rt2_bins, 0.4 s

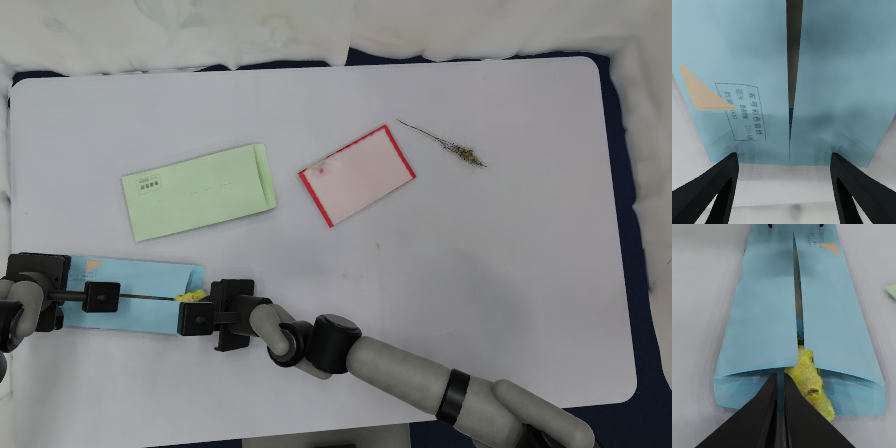R 361 202 18, 12 86 -49, 99 -14 0, 4. L 408 408 19, 3 18 -98, -99 15 -1, 59. Camera 414 17 742, 9 -7 -99, -7 -100 6

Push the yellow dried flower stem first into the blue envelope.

0 129 135 128 128 128 128 244 127 128 128 128 128 128 90
